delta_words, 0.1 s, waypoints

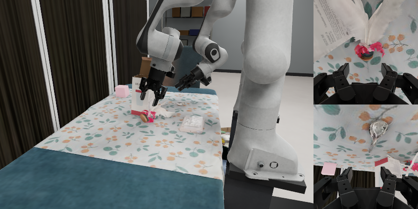R 129 334 1222, -81 57 -15, 21 3 -98, 56. L -38 325 953, -31 95 -6, 77 22 -60, 65. Camera 437, 0 34 94, 100 0 0

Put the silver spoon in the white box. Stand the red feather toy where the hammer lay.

R right 19 down 16 near 9 tipnear 1 tipright 2 open 1 L left 1 down 1 tipaway 0 open 1
